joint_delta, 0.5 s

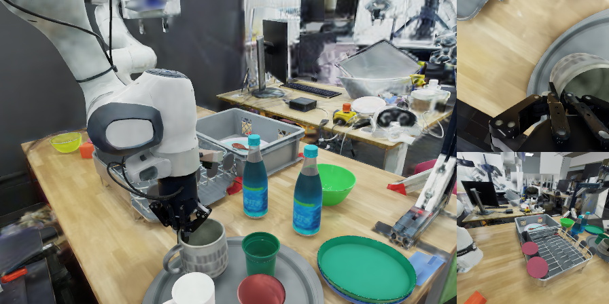R joints 2 18 -6 -146 10 162 130, 433 -41 85, -4 2 -100, 59 -81 -4, 6. Camera 236 -520 515, 51 75 -42, 81 -58 -6

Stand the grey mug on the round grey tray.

R492522507497512538490494
